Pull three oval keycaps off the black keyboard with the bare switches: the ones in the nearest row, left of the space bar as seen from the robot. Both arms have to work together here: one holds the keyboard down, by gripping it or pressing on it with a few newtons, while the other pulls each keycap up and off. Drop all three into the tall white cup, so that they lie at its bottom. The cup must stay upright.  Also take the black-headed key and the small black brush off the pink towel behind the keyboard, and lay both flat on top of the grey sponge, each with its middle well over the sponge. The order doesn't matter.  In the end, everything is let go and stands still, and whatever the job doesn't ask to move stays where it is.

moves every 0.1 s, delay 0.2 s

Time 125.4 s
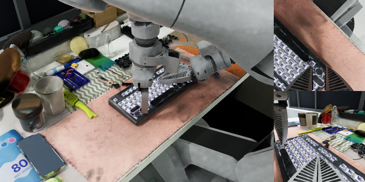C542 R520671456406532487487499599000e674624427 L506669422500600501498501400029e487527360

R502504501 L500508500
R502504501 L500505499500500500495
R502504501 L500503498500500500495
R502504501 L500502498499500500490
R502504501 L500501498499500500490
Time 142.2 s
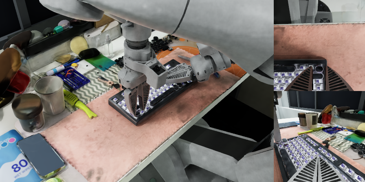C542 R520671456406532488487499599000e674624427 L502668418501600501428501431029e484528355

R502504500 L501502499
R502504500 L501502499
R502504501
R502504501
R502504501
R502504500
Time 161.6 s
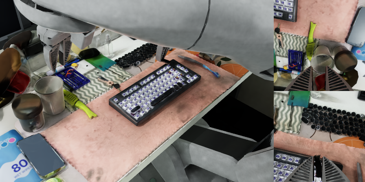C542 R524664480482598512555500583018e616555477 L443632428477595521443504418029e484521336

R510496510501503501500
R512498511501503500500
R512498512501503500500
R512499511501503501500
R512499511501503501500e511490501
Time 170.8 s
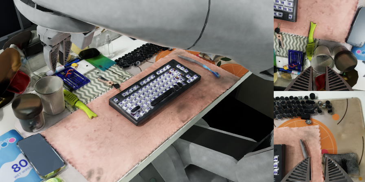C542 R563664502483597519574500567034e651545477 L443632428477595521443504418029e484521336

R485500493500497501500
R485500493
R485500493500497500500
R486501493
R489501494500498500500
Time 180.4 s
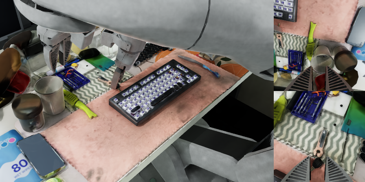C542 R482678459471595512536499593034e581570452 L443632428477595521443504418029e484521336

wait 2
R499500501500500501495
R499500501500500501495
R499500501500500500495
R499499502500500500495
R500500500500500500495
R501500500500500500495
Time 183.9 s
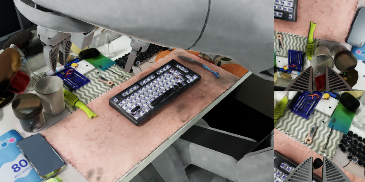C542 R494664466470595509528499596022e594559466 L443632428477595521443504418029e484521336

R512498508500498500500
R513500508
R514500508500499500500
R513500508
R512499508500499501500
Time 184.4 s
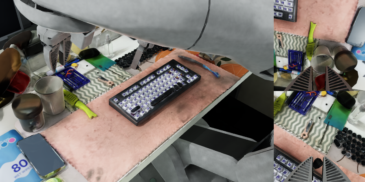C542 R499663468470595509526500597022e599557470 L443632428477595521443504418029e484521336

R511499508500498501500e514504507
R512499508e514504507
R514502506
R513501507500499500500
R513500507500498500500
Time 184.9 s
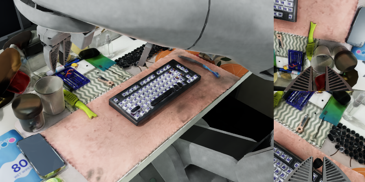C542 R506663472469595508524499597022e606557473 L443632428477595521443504418029e484521336

R514500507
R514500508500499500500
R514500508500498500500
R513501507
R513501507500499500500
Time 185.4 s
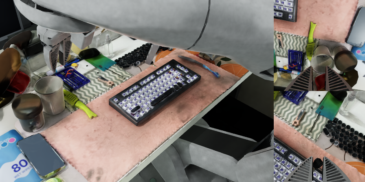C542 R512663475469595507521499598022e613556476 L443632428477595521443504418029e484521336

R513500507
R514500507499498500500e514505504
R514500507e514506503
R514502506
R513501506500499500500
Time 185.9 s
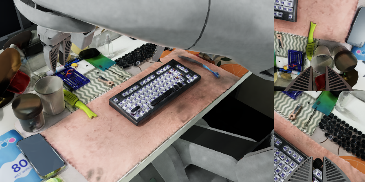C542 R519663479469595506518499598022e619556478 L443632428477595521443504418029e484521336

R513500506500498500500
R513500506
R513500507500499500500
R513500507
R514500507500498500500
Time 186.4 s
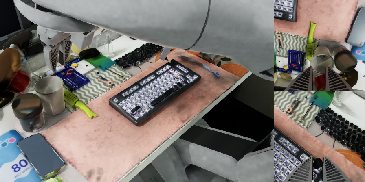C542 R525663482469595505516500599022e626556479 L443632428477595521443504418029e484521336

R514500507
R514500507500499500500
R514501507500499500500
R514501507500498500500e513506500
R514500507e512506500
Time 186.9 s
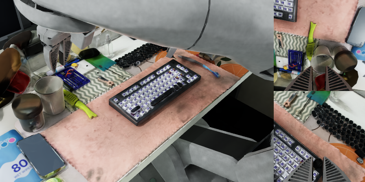C542 R531663486468595505513499599022e632556480 L443632428477595521443504418029e484521336

R514501505
R513501505499499500500
R513500506
R514501507500498499500
R514500507
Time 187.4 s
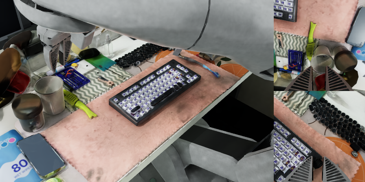C542 R538663489468595504511500599022e639557480 L443632428477595521443504418029e484521336

R514500507500499500500
R514500507500499500500
R513500506500498500500
R513500506
R514500507e513505498
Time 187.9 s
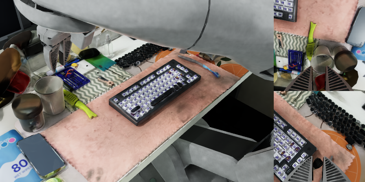C542 R545663492469595503507499600022e644557479 L443632428477595521443504418029e484521336

R514500507499499500500e513506498
R514502506
R513501506500498500500
R513500506
R513500506
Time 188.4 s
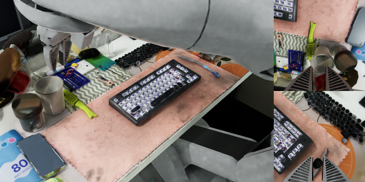C542 R551663496469595502505499600022e650559478 L443632428477595521443504418029e484521336

R512500506499499500500
R512500506499498501500
R511500508
R512501507500499501500
R512501506
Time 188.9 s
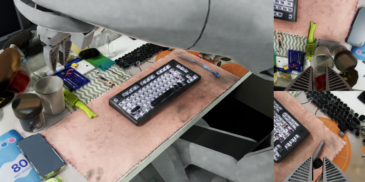C542 R558663499469595501502500600022e656559477 L443632428477595521443504418029e484521336

R511501506500498500500
R511501507
R510500507
R510500506500499501500
R506500504
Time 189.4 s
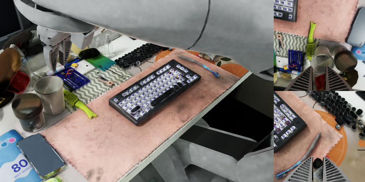C542 R565664503469595500500500600022e661559475 L443632428477595521443504418029e484521336

R505502503
R505504503
R506505503
R506504503
R505504502
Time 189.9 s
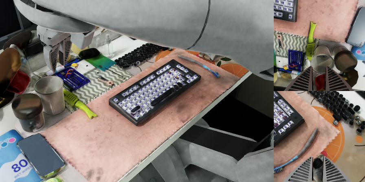C542 R568665505468595500499499600022e664560474 L443632428477595521443504418029e484521336

R505504502
R504505502
R504505501
R504504501
R504504501
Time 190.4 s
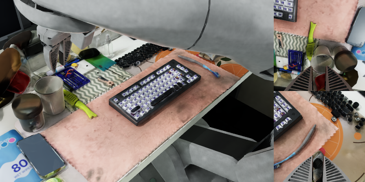C542 R571667506468595500499499600022e666560473 L443632428477595521443504418029e484521336

R504504501
R504504501
R503503501
R502504500
R502505500
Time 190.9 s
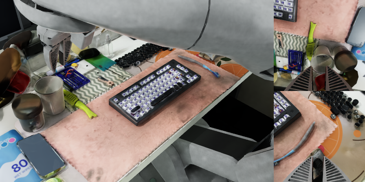C542 R572668507468595500499499600022e667561472 L443632428477595521443504418029e484521336

R502506500
R502506500
R503506500
R502504500e499496501
R501503499e499495501
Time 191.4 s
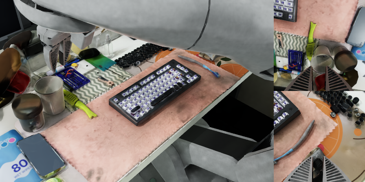C542 R573669508468595500499499600022e667561472 L443632428477595521443504418029e484521336

R494496502
R496498500
R498499499
R498500499
hold
